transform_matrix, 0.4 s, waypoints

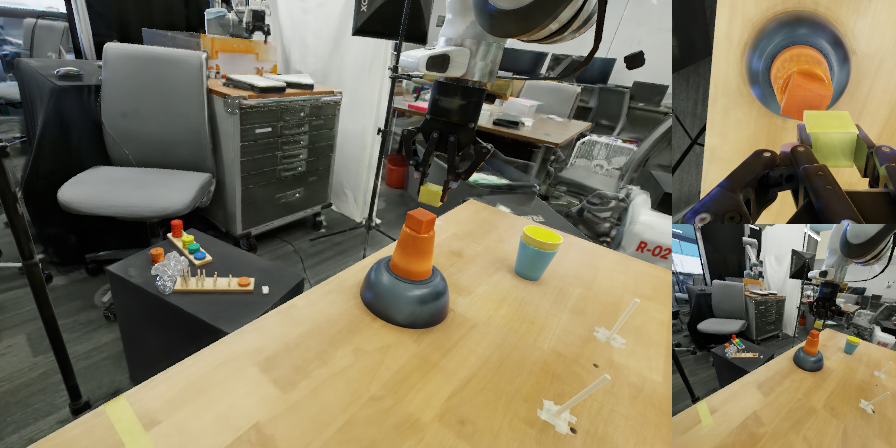R 707 -74 227, 0 3 -100, -96 -28 -1, 34. Camera 421 425 435, 63 -63 -46, -67 -74 10
matrix: 0.278 -0.961 -0.002 0.707 -0.960 -0.278 0.030 -0.074 -0.030 -0.007 -1.000 0.227; gripper: 0.034

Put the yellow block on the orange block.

matrix: 0.278 -0.961 -0.001 0.722 -0.961 -0.278 -0.005 -0.081 0.005 0.003 -1.000 0.204; gripper: 0.000
